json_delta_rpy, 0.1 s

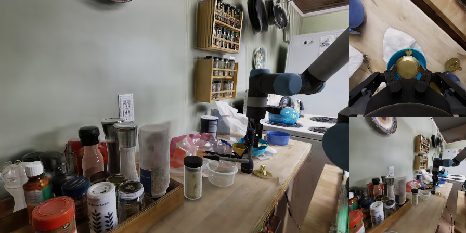R 382 -41 56, 0 1 -100, -59 81 1, 70. Camera 91 744 320, 68 -71 -20, -72 -69 1

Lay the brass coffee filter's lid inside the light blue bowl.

{"arm": {"position": {"x": -0.1, "y": 0.1, "z": -0.9}, "grip": 0.41}}
